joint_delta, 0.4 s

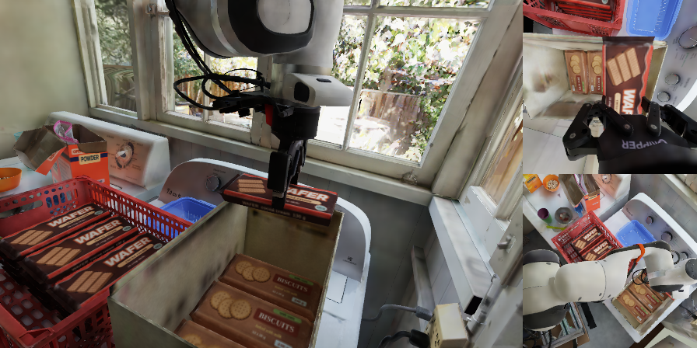R joints -11 9 -5 -111 0 122 53, 582 -161 272, 1 -2 -100, 93 36 1, 75. Camera 240 -392 482, 70 60 -38, 68 -73 11

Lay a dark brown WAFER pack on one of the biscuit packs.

R494523498525514484494461
